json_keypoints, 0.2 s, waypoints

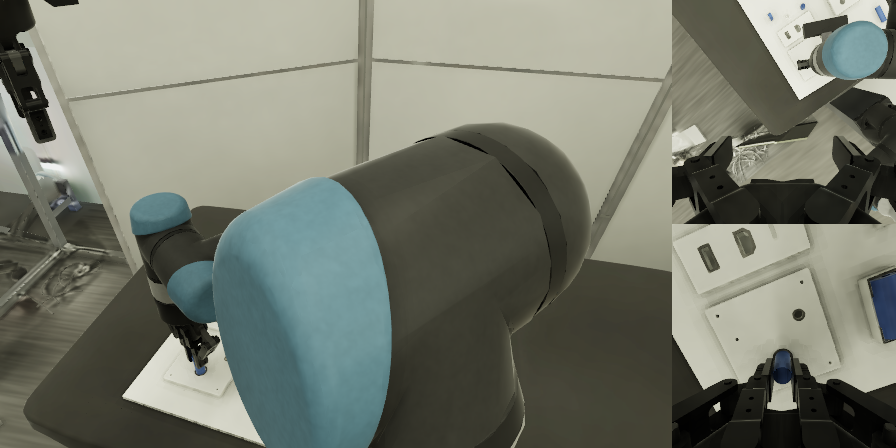R 322 308 60, -2 0 -100, -49 -87 1, 15. L 327 440 464, -1 0 -100, -65 -76 0, 85. Camera -123 -12 700, 79 14 -60, 18 -98 0
{"right": {"points": [324.7, 307.8, 179.6, 331.0, 323.4, 59.5, 313.6, 292.7, 59.7]}, "left": {"points": [328.0, 439.6, 584.5, 292.8, 400.2, 464.6, 361.0, 479.9, 464.3]}}

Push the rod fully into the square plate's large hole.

{"right": {"points": [324.7, 307.4, 180.2, 335.4, 330.8, 60.0, 309.0, 284.4, 60.5]}, "left": {"points": [327.7, 439.5, 583.6, 292.5, 400.2, 463.7, 360.8, 479.9, 463.5]}}
